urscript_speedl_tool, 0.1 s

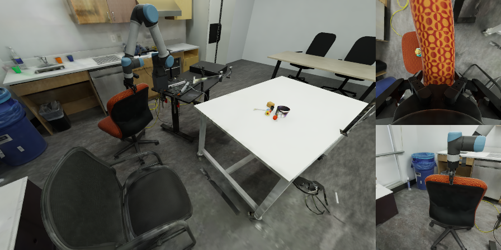R -543 613 1253, -14 99 10, 83 17 -53, 85. Camera 1545, 0 63 77, 100 0 0

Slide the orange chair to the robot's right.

speedl(in_tool([-0.008, -0.103, 0.018, 0.00, -0.01, 0.04]), a=5)
rq_move(0)
